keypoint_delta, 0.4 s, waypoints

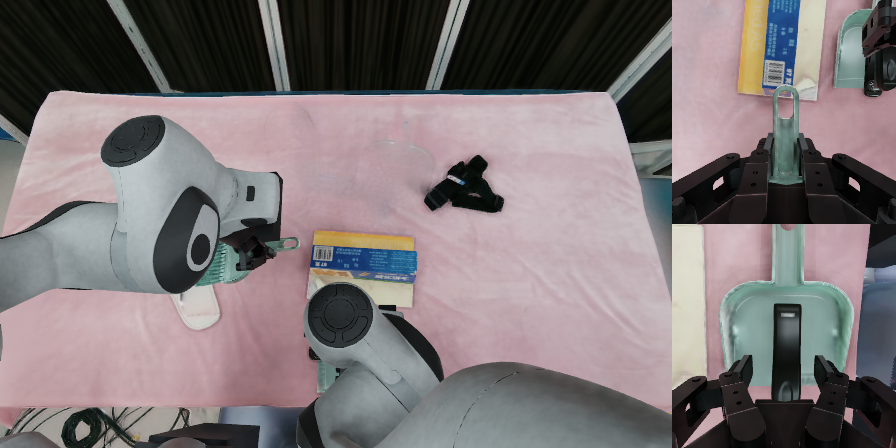R 6 770 71, 2 100 -1, -2 -1 -100, 56. L -122 668 228, 25 97 0, 0 0 -100, 18. Camera 834, -1 93 37, 100 1 0

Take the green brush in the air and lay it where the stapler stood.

R546407625411485502415487502 L509500500501500518501500482
